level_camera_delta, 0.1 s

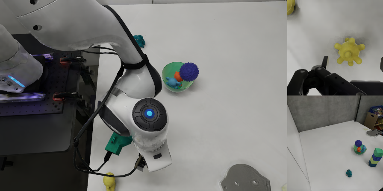R 15 677 126, 1 100 -2, 41 2 91, 88. Camera 789, 0 89 46, 100 0 0

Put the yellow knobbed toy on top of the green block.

R500512501502503501501
